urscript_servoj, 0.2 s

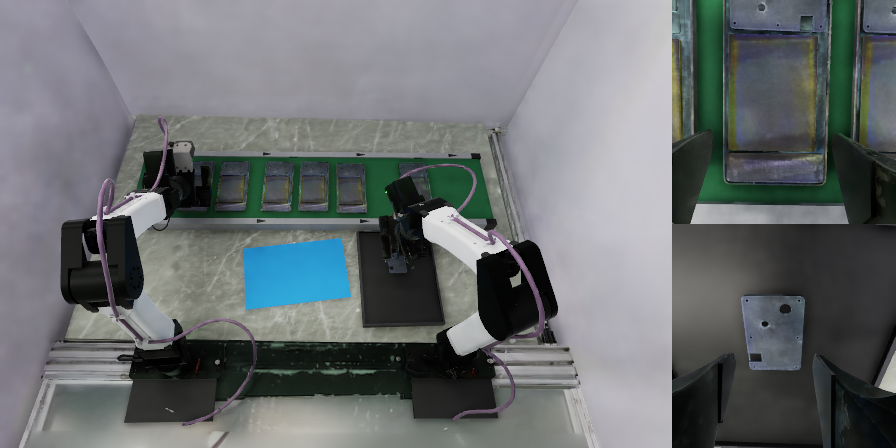R joints 22 87 51 -40 5 18, 252 -207 45, 26 2 -96, 6 -100 0, 60. L joints 5 96 53 -2 2 5, 416 333 62, 71 2 -70, 1 -100 -2, 86. Camera -181 -15 962, 49 -3 -87, -1 -100 3
servoj([0.3860, 1.5141, 0.8988, -0.6917, 0.0863, 0.3074]) # right
rq_move(78) # right
servoj([0.0795, 1.6800, 0.9299, -0.0303, 0.0318, 0.0809]) # left
rq_move(2) # left

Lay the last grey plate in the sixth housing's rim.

rq_move(77) # right
servoj([0.1724, 1.5806, 0.9757, -0.1125, 0.1074, 0.1464]) # left
rq_move(0) # left
